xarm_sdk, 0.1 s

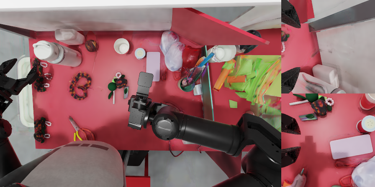R 200 -174 99, 6 -1 -100, -21 -98 0, 30. L 375 334 125, 78 -22 -58, -27 -96 0, 92. Camera 296 -203 848, -10 4 -99, -1 -100 -4
right.set_servo_cartesian([200.1, -174.1, 99.5, -179.7, -3.6, -11.9])
right.set_gripper_position(273)
left.set_servo_cartesian([375.0, 333.6, 124.8, 179.9, -54.2, -15.4])
left.set_gripper_position(850)

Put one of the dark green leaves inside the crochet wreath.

right.set_servo_cartesian([212.0, -141.8, 89.5, -179.8, -2.6, -13.4])
right.set_gripper_position(268)
